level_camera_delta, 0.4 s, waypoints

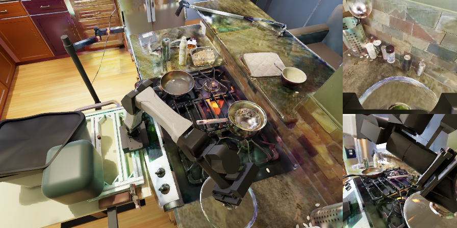R 203 638 117, 65 52 -56, -65 -1 -76, 39. Camera 865, 0 81 58, 100 0 0

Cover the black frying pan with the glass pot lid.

R506436503493502491461
